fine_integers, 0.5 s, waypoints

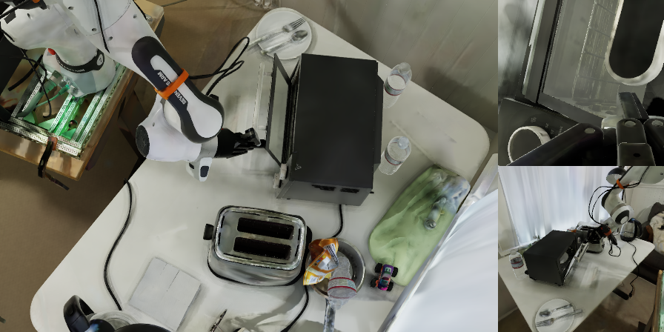R 566 -64 176, 63 48 -60, 48 37 80, 0. Camera 719 -508 1449, -12 28 -95, 92 38 0
56567,-6434,17598,11013,22518,11137,0

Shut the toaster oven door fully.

61302,-4866,16845,10958,22764,11165,0
